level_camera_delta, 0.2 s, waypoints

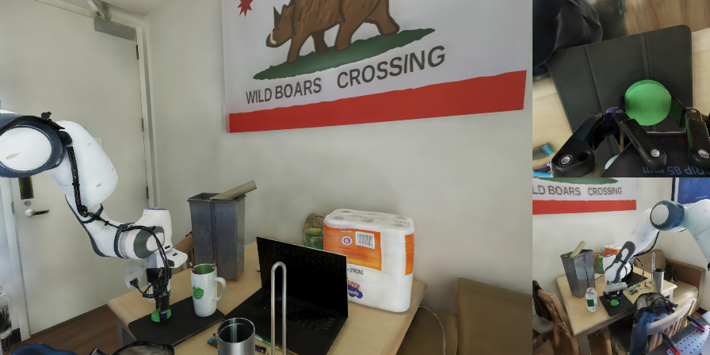R -351 526 800, -2 100 -2, -54 1 84, 58. Camera 569, 0 11 99, 100 2 0

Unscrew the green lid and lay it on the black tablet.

R504513502502504498460
